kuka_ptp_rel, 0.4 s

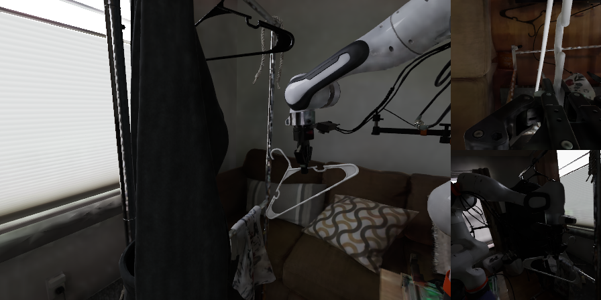R joints -52 -8 24 -124 1 111 -28, 424 -227 611, -11 1 -99, 3 100 0, 7. Camera 192 588 838, 59 -79 -19, -80 -60 0

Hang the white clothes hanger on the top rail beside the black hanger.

PTP_REL {A1 0.18, A2 -8.54, A3 -1.99, A4 7.93, A5 6.88, A6 -8.76, A7 -3.46}
GRIP(0.0)
